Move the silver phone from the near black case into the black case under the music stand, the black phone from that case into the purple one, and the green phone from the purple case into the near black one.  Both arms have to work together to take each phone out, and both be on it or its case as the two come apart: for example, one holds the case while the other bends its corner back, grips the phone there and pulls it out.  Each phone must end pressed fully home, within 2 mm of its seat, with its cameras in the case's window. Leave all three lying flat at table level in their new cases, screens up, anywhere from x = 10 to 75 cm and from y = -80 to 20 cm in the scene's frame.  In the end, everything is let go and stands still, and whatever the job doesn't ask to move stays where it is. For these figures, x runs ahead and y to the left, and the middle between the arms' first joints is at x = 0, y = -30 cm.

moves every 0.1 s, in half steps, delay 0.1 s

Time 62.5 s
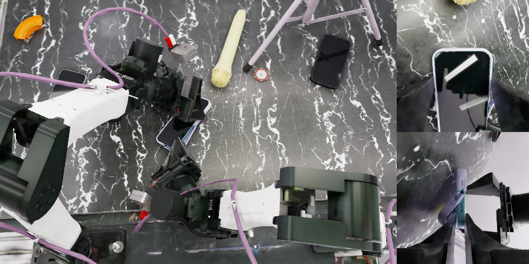C572 R482695305457543580459412525008 L492696328566571524571452448075

R498498498500500500492 L500506498
R498498498500500500492 L500506498
R498498498500500500492 L500506498
R496486498498500496492 L500506498
R494472498496500494492 L500506498
R490458500492500490492 L500506498
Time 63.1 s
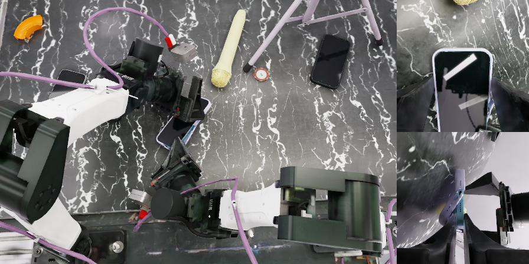C572 R482695305457544579458413526008 L493696328566571524571452448075

R484444501493500486492 L500506498
R478434505495500488492 L500506498
R474426509496500492493 L498506498
R473430511 L498506498
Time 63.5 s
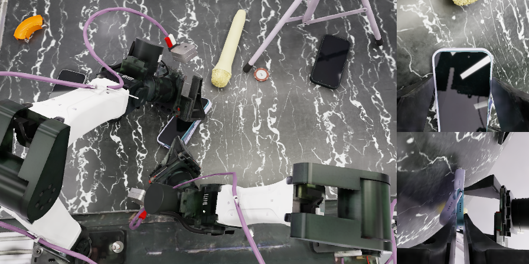C572 R481693306462554575449420532008 L493696328566571523571451449075

R473434513506502508493 L498506498
R477440511509502512493 L498506498
R484454509510502510493 L498506498
R484456509508502508493 L498506498
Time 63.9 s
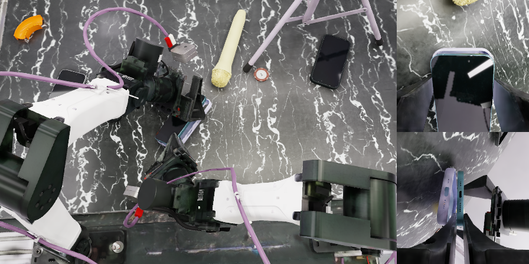C572 R480690306462554575449420532008 L493696328566571523571451449075

R484456509508504510493 L498506498
R484456509508504510493 L498506498
R486456509508504510493 L498506498
R486458509508504510493 L498506498
R490462508508504508493 L498506498
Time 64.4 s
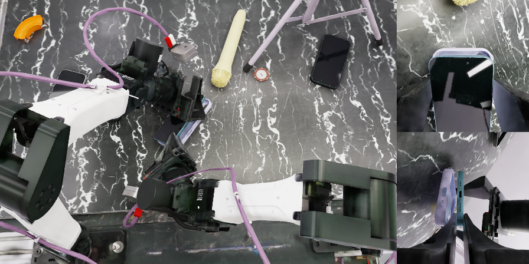C572 R478688306460553575450419531008 L493696328566571523571451449075

R494470508508504506493 L498506498
R500484506506504502493 L498506498
R502496504 L498506498
L498506498
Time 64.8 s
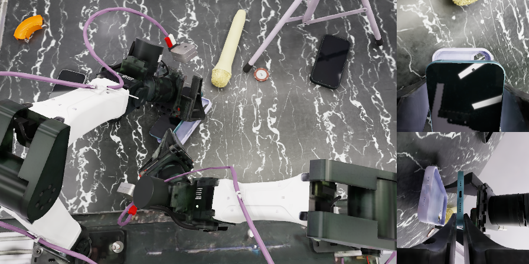C572 R478685307460551576452417530008 L493696328566571523571451449075

L498506498
L498506498
R502504500506500506493 L498508498506502506490
R504506498508500510493 L500508496510502510490
R508510494511500515493 L500510496511502515490
R514524491509500512493 L500510496515502519490
